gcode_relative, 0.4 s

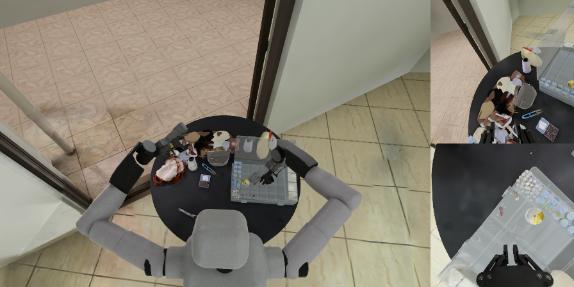R 421 -213 122, -11 16 -98, 82 57 0, 10. L 548 186 308, 60 -48 -64, -76 -59 -27, 39. Camera -106 22 1327, 53 1 -85, 1 -100 -1

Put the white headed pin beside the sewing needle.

T1 G91 G1 X-12.8 Y39.8 Z7.5 A-0.3 B0.2 C-10.5 S10.0
T2 G91 G1 X0.0 Y0.0 Z0.0 A0.0 B0.0 C0.0 S39.0
